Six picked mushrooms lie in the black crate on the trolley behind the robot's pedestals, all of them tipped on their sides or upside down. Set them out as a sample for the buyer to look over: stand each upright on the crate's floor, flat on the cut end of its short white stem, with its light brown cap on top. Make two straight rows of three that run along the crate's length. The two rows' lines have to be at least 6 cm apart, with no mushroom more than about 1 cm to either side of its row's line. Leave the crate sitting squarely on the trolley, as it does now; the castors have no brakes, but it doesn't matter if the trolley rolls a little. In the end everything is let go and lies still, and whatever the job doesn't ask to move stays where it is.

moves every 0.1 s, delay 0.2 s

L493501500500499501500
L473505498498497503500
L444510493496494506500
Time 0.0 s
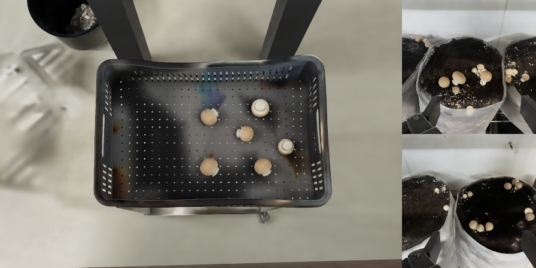C579 R572631503496554584600501504088 L416635501503555583600497499088

L413517484493490508500
L389522471491487510500
L371530453489485511500
L362537430487484511500
L409526447491490507500
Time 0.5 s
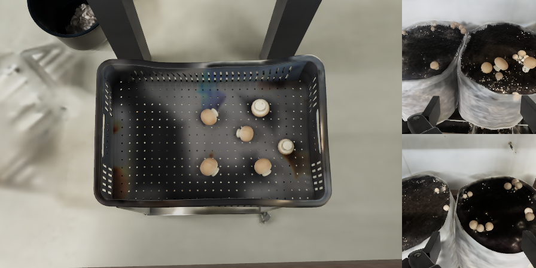C579 R572631503496554584600501504088 L378643491483563576599510514088

L412532431489489506500
L407539407486488507500
L417535415488489506500
L431539404488490503500
L437547383486489502500
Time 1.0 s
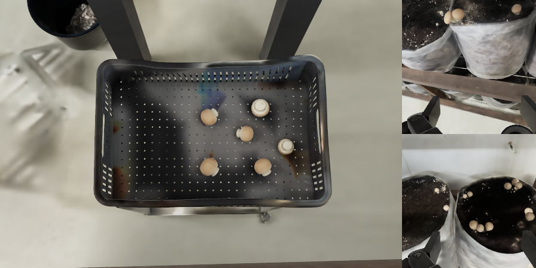C579 R572631503496554584600501504088 L332660453462573556592525529088

L445542394487490502500
L463543391487491501500
L475548379487490499500
L479544391489491499500
L494542400490493498500
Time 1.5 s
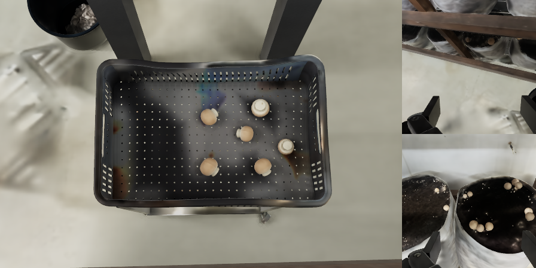C579 R572631503496554584600501504088 L312679405454582535587533537088

L505543398490493497500
L515557370488491495500
L522547396491492495500
L521535424494495497500
L515522454496497498500
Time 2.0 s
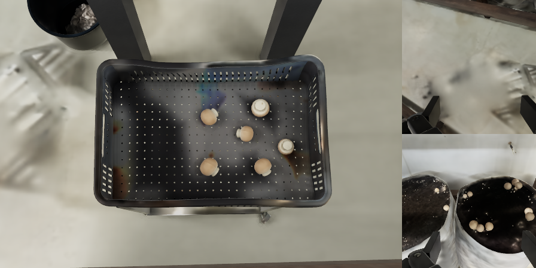C579 R572631503496554584600501504088 L316700357456588515584535542088

L507509480
L502503495
hold
hold
hold
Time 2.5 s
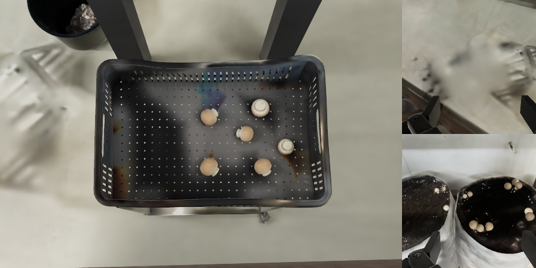C579 R572631503496554584600501504088 L320705345457590511583535543088

L502501495
L509503481499498499500
L520506460497497497500
L534509438495495495500
L550512421493494494500
L567515409493493492500
L586518402493492490500
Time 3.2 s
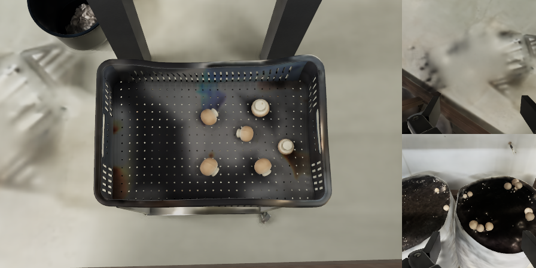C579 R572631503496554584600501504088 L331709326461592505583533545088

L604520401494492488500
L624521406495491488500
L584513442497494492500
L594513450498494491500
L614516453499494489500
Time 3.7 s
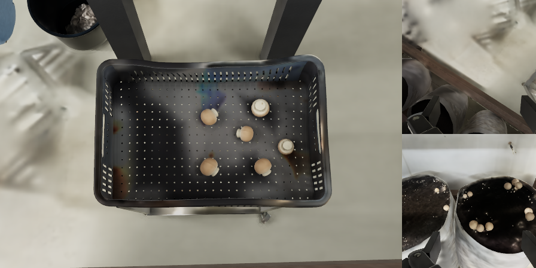C579 R572631503496554584600501504088 L377717286477597492581523553088

L604514458500495491500
L609515471501495491500
L624515481503494491500
L612514484502494491500
L608513497504495492500
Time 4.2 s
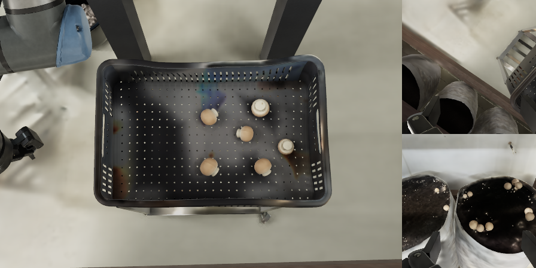C579 R572631503496554584600501504088 L425724272492599492579511560088

L617515508505495492500
L605513508505495494500
L597512518505496495500
L598512527506496495500
L627515542508494494500
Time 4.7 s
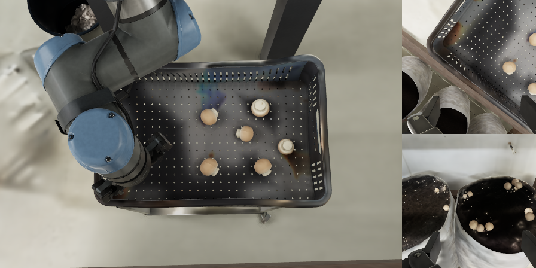C579 R572631503496554584600501504088 L469729274503600498575499566088

L605513544508495495500
L583510542507496497500
L560508534505497498500
L536505521503498499500
L516502509
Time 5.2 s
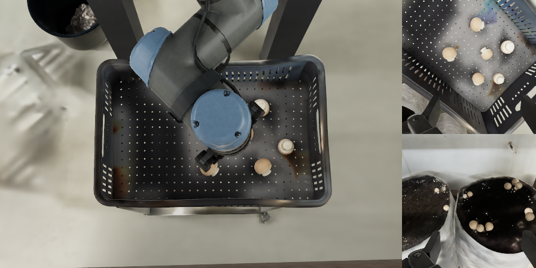C579 R572631503496554584600501504088 L515735293509599510570486571088

L505500501
hold
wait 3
L502509501500498501500
L507533503499492503500
L512565506497483506500
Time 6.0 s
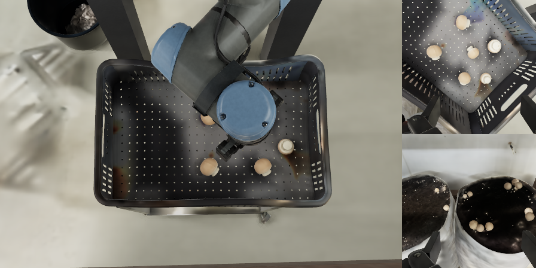C579 R572631503496554584600501504088 L519736296509599512569485571088

L514593511496475509500
L510610518497470510500
L504613524497469511500
L497605526498471510500
L493586524498476509500
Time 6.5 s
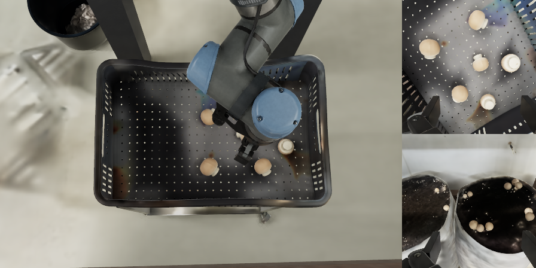C579 R572631503496554584600501504088 L523775302493599508540496592088

L492556516499484506500
L496525507499493503500
L499506501
hold
hold
